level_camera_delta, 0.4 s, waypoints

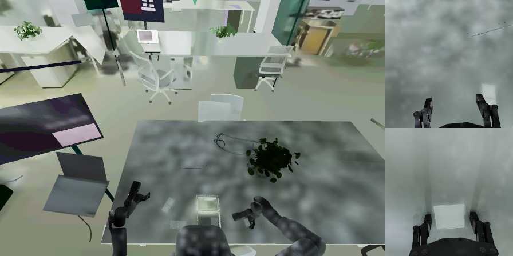R 416 1346 430, 0 100 0, -18 0 98, 64. L -288 1119 526, 20 58 79, 97 1 -25, 72. Camera 1358, 2 71 70, 100 -2 0

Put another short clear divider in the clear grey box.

R501501501500500500476
